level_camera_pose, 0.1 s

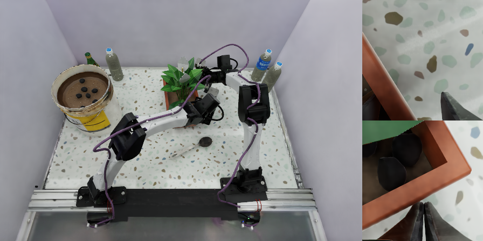R 99 871 738, -81 49 31, 32 -6 95, 0. L 123 857 535, 27 70 66, 92 2 -40, 45. Camera 951, 2 86 51, 100 -2 0
R525718434419549531532494595000 L531714384527570566592502460045

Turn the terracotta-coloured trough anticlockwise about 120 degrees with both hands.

R517720430413548514517502599000 L532715386521569570595502470045
